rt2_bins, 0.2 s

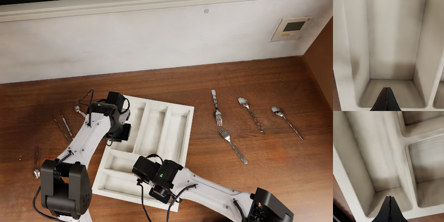R 168 -2 97, 3 7 -100, 84 -54 -1, 0. L 378 151 81, 2 -1 -100, -25 -97 0, 0. Camera 59 -16 917, 45 -3 -89, -10 -99 -2

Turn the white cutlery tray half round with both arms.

0 124 129 125 128 129 130 255 128 128 127 128 127 128 255
